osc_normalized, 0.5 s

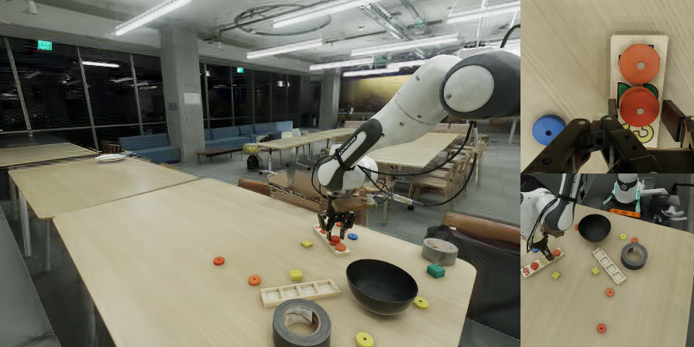R 588 -224 37, 0 0 -100, 57 82 0, 44. Camera 189 554 508, 69 -68 -26, -71 -71 -1

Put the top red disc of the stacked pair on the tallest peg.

[-0.021, 0.007, 0.136, 0.000, 0.000, 0.000, 0.53]
